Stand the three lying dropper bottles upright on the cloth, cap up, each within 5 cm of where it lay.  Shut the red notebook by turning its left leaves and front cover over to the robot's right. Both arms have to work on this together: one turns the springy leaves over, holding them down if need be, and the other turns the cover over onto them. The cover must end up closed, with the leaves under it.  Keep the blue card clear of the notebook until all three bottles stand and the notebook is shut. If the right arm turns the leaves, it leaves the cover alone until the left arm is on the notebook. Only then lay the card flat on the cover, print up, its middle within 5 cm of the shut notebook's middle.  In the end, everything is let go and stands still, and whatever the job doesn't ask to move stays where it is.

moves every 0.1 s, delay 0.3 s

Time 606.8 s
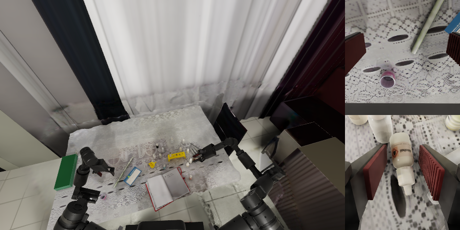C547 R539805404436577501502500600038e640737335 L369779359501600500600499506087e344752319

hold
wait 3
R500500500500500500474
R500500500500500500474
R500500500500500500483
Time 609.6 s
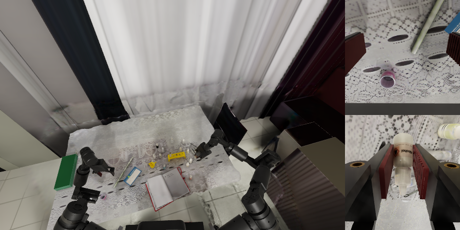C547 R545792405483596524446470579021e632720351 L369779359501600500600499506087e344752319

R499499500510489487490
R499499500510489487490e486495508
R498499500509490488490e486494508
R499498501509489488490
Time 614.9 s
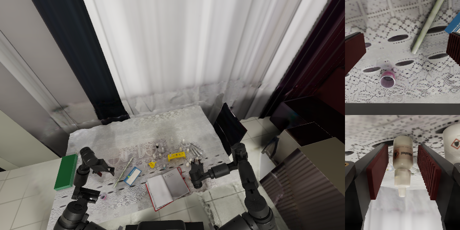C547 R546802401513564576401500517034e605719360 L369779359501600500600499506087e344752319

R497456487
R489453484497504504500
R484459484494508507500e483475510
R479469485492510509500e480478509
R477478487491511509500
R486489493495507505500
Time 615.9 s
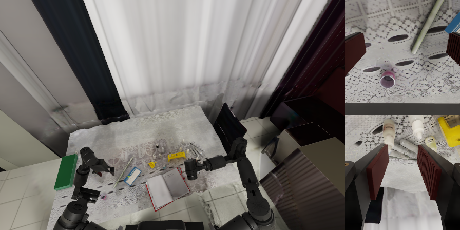C547 R537780390515575564406491533034e596708364 L369779359501600500600499506087e344752319

R494501500499501502500e497501500
R478501499499503505500e487504500
R458501497498506509500e471508499
R438502492496509514500e458512497
R423502485494511517500e448513493
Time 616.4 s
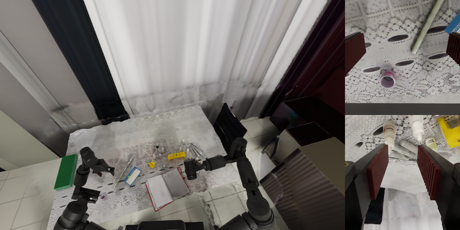C547 R536780390515576563407490535034e594709363 L369779359501600500600499506087e344752319

R412501475491513518500e438513488
R408501464488514518500e433512481
R407502451485514517500e431510475
R412503441483515514500e432507469
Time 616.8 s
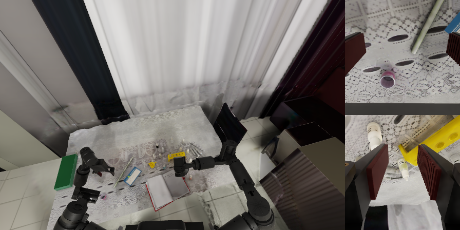C547 R510781385508583556417474550034e577713360 L369779359501600500600499506087e344752319

R419502432482514512500e436505464
R428502426482513509500e442502461
R443503428483511506500e452500463
R456502435486508504500e462499467
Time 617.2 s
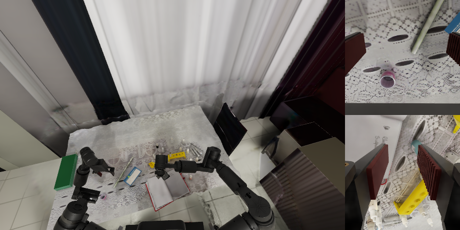C547 R474782363499594535438472573034e550717349 L369779359501600500600499506087e344752319

R470501449489506502500e473498474
R483501468493503500500e483498483
R493500486e493499492
R498500497
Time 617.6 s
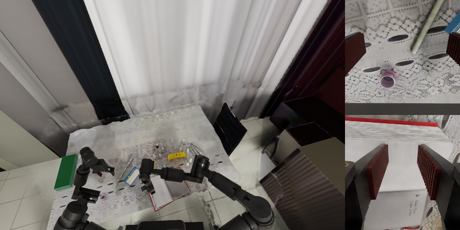C547 R453783335495599514453486587034e533718335 L369779359501600500600499506087e344752319

hold
hold
hold
R499519500e504507500
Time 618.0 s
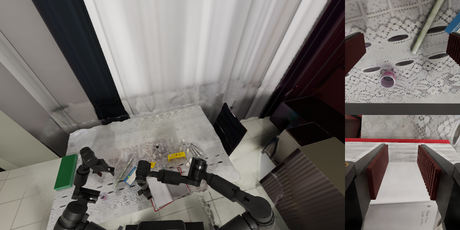C547 R450783329496599509454490588034e529718331 L369779359501600500600499506087e344752319

R499555500e510519500
R502564499e511522499
R504536499e507512499
R502509500
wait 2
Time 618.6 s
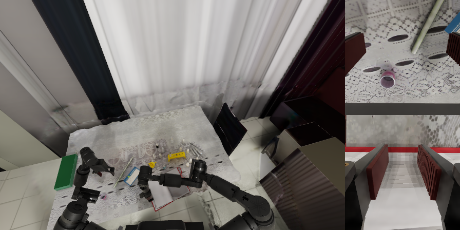C547 R450801329496599510454490588034e532723331 L369779359501600500600499506087e344752319

hold
R505496502
R509493504
R512481506
R514471507
R517471509e514484522
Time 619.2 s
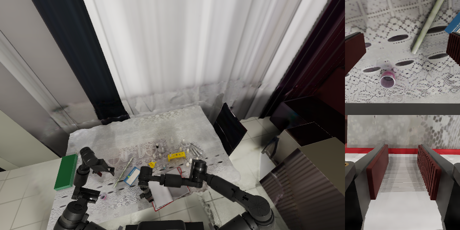C547 R450801329495599509454489588034e533723332 L369779359501600500600499506087e344752319

R520474511e517483524
R524477513
R528480515
R517489510
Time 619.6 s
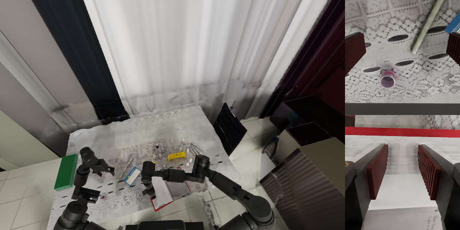C547 R456790332495599509455490589034e537720338 L369779359501600500600499506087e344752319

R505497504
hold
hold
hold
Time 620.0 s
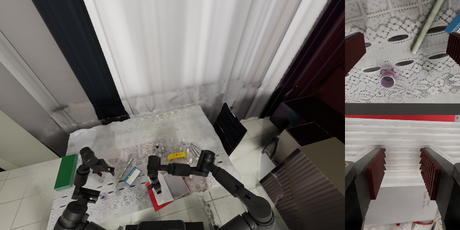C547 R465784337496599510454489588034e543717345 L369779359501600500600499506087e344752319

L505504495499502498500e499502497
L518515482495506494500e495507487
L533526464490510489500e490511475
L546531443486512483500e487515464
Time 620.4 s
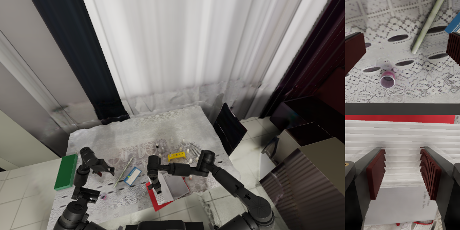C547 R465784337496599510454489588034e543717345 L369780359502600500600498506087e344753318

L554527426482512479500e485515455
L558516415479511476500e484513452
L556502413479508475500e485510450
L548490422481504478500e487506454
